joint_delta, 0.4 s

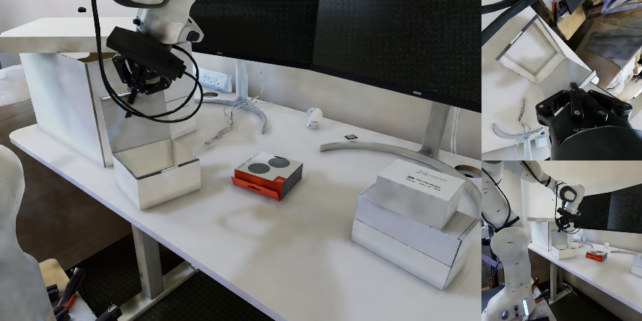R joints -24 -32 31 -136 45 95 -49, 353 220 198, -17 48 -86, -63 62 47, 0. Camera -13 -528 472, 59 65 -48, 74 -67 0

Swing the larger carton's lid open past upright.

R504512515505512520510500
